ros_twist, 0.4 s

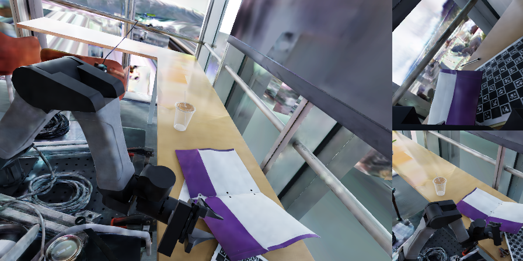R 515 -157 75, 92 -38 -10, -32 -58 -75, 44. Camera 298 -393 509, 29 80 -53, 95 -16 28

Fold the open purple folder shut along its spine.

twist: {linear: {x: -0.015, y: 0.083, z: 0.098}, angular: {x: -0.34, y: 0.06, z: 0.49}}
gripper: {position: 0.045}
